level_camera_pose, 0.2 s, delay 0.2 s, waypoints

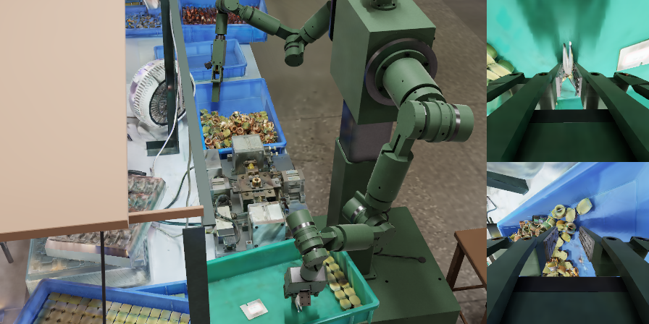R -104 1259 1978, -9 87 -48, 7 48 87, 37. L 146 1316 1080, -3 91 42, -100 0 -8, 17. Camera 1346, 0 62 78, 100 0 0
R474815744491587452507548587037 L536829520497591542400500492017

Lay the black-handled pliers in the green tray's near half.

R474821742492588453507547588038 L537829520497591542400500492038
